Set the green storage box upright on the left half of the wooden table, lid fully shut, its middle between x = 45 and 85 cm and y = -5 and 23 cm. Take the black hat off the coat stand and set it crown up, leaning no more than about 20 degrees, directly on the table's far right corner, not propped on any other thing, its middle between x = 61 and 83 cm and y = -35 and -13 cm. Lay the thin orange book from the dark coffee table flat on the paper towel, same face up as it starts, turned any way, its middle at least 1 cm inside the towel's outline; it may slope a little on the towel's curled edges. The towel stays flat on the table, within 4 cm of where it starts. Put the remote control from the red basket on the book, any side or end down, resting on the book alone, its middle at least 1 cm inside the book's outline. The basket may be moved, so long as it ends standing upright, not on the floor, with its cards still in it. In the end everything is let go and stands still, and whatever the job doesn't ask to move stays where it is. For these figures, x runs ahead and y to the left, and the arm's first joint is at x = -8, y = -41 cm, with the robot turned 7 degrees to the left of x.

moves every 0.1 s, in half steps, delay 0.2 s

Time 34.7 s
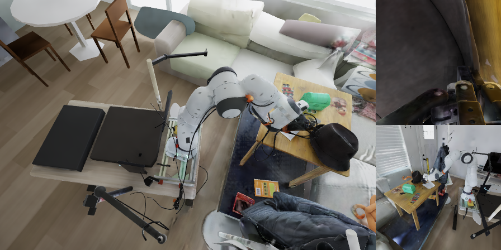C562 R680735364577551463461585536004e537642365

R492504503
R492502503
R494500501
R494498499
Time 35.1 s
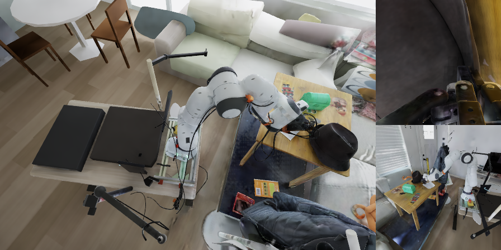C562 R680735365577551463461585536004e537642365

R494498499
R496496499
R498496498
R500496498
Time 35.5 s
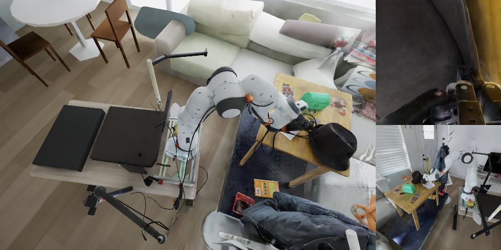C562 R679736365577552463461585536004e537642365

R502496498
R502496498
R502496498
R502496498
R502496498
R496492501500502500527
R489490505500502500527
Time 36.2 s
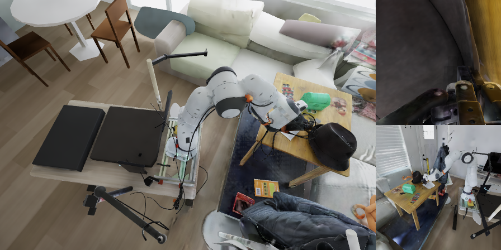C562 R679735365577552463460585536004e536642365

R474480511500502500525
R459474519500502500515
R442460527500502500505
R430448529
